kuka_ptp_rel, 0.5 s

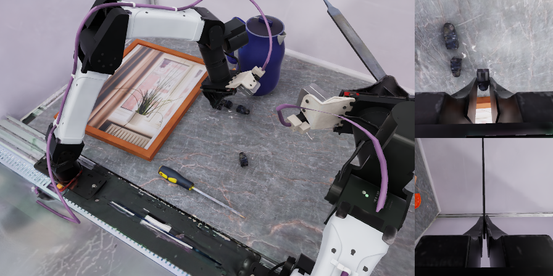R joints -5 37 42 -5 -27 -89, 290 -283 358, 93 37 0, 1 -2 100, 4. L joints -29 125 104 -60 17 59, 377 70 57, -2 -34 -94, -100 -1 2, 19. Camera -205 -227 716, 54 31 -78, 50 -87 0

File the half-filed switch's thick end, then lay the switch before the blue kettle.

R: PTP_REL {A1 -0.44, A2 0.02, A3 -0.13, A4 0.14, A5 -0.64, A6 0.02}
R: GRIP(0.0)
L: PTP_REL {A1 0.18, A2 1.71, A3 -1.64, A4 3.29, A5 0.02, A6 0.18}
L: GRIP(0.0)
